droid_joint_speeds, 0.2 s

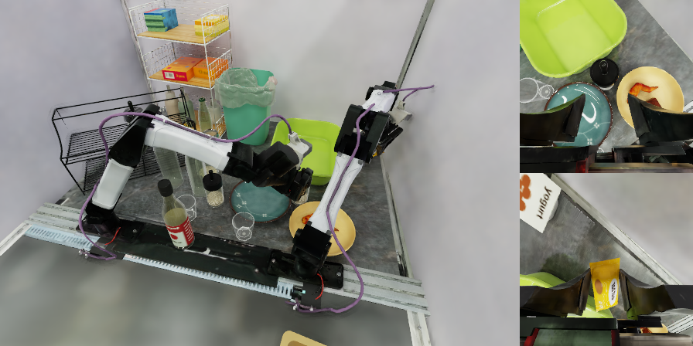R joints -20 140 133 -59 16 27, 505 -505 91, 31 -38 -87, -76 -65 1, 56. L joints -78 126 100 -16 -38 -26, 213 -230 118, 73 -46 -51, -54 -84 -1, 83. Camera -359 -259 682, 72 17 -68, 23 -97 0

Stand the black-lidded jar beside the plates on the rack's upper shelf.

[0.00, 0.00, 0.00, 0.00, 0.00, 0.00, 0.41, 0.17, 0.37, 0.37, 0.13, 0.12, 0.13, 0.00]
